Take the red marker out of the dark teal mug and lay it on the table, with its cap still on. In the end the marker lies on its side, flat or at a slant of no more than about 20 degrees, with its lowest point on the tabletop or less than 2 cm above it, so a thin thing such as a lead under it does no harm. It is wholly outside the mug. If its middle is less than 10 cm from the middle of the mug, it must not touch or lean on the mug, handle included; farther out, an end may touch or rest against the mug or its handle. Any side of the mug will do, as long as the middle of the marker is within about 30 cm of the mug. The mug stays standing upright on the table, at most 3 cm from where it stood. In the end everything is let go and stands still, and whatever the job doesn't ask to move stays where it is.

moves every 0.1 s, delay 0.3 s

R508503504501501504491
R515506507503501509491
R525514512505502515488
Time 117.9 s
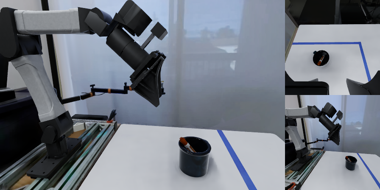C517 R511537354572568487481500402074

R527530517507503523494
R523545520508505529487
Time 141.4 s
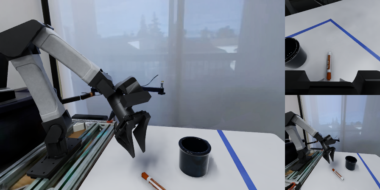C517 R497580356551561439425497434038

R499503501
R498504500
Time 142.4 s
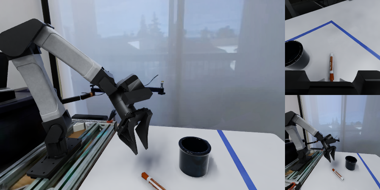C517 R498579357551561439424499435038

hold
hold
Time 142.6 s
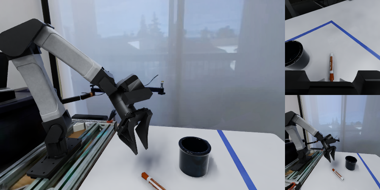C517 R498579357551561439424499435038

hold
hold
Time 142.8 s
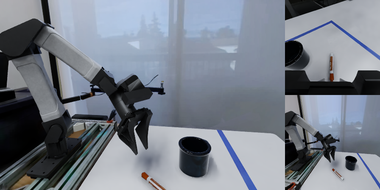C517 R498579357551561439424499435038

hold
hold
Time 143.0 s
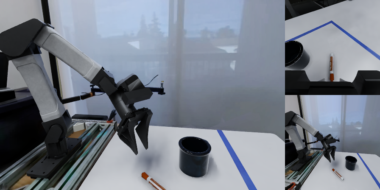C517 R498579357551561439424499435038

hold
hold
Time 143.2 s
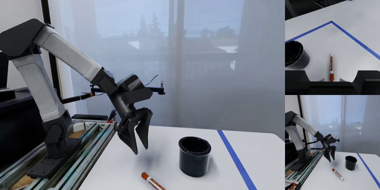C517 R498579357551561439424499435038

hold
hold
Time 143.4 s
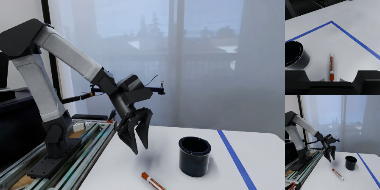C517 R498579357551561439424499435038

done
